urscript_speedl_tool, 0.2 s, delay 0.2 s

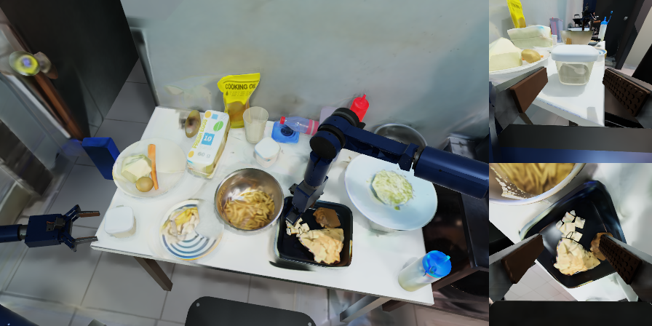R 166 832 392, 0 100 0, 70 0 72, 74. L -442 882 379, 96 20 19, 19 1 -98, 73. Camera 931, 0 82 57, 100 0 0

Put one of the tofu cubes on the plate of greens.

speedl(in_tool([0.002, 0.001, 0.039, 0.00, 0.00, 0.00]), a=5) # right
rq_move(0) # right
speedl(in_tool([0.000, 0.000, 0.000, 0.00, 0.00, 0.00]), a=5) # left
rq_move(0) # left
